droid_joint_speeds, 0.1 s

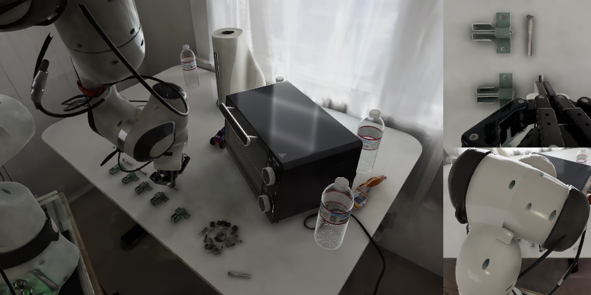R joints -49 24 48 -159 -26 170 96, 339 107 22, -8 25 -97, 96 29 -1, 5. Camera 190 -541 647, 35 70 -62, 86 -51 -9

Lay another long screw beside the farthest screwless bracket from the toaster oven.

[0.09, 0.00, -0.13, -0.06, -0.05, 0.09, 0.01, 1.00]
